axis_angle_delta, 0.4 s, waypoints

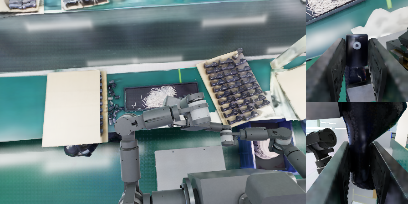R 325 181 189, 14 95 27, 3 26 -96, 17. L 371 165 209, 7 11 -99, -32 -94 -12, 19. Camera 168 293 1139, 27 -2 -96, -8 -100 0

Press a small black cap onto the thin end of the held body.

right position: -0.2 0.0 0.5; rotation: 0.50 -0.87 -0.02 1.0; gripper: 0.0
left position: 0.1 0.1 -0.4; rotation: 0.78 -0.35 0.52 0.7; gripper: 0.6
